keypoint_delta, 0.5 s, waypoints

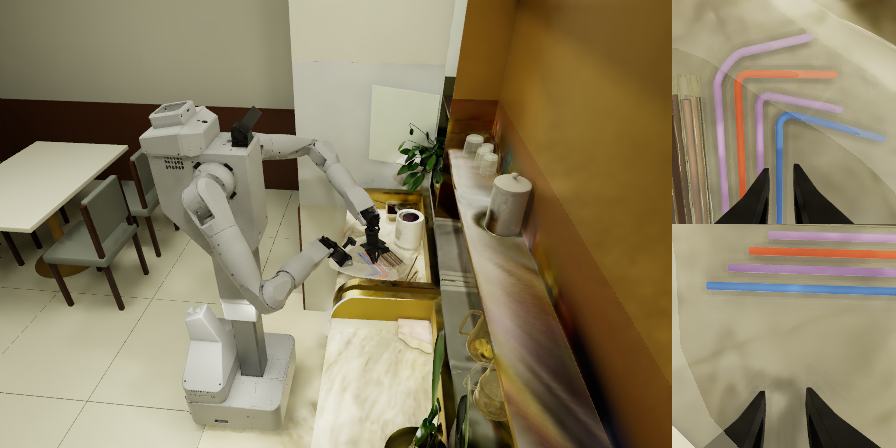R 64 1339 1627, 56 75 35, 53 0 -85, 25. L 179 1296 1589, 11 97 -20, -87 0 -50, 15. Base. Camera 1355, 0 56 83, 100 0 0

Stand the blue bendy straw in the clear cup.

R500502500498502497497501497 L496534503497501498505501503 B500500500
